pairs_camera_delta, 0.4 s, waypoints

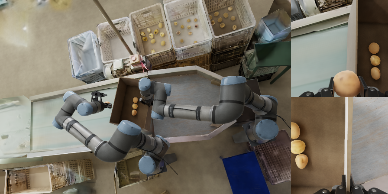R 27 61 1488, 10 45 89, 97 14 -19, 5. L -270 53 1457, 24 -6 97, 97 8 -24, 41. Camera 1607, -27 -23 -94

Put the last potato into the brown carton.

R: rotation rx=+0.0 ry=-0.1 rz=+0.0 grip=-5 | L: position x=+122 y=+74 z=-3 rotation rx=-14.8 ry=-2.8 rz=+6.9 grip=-40
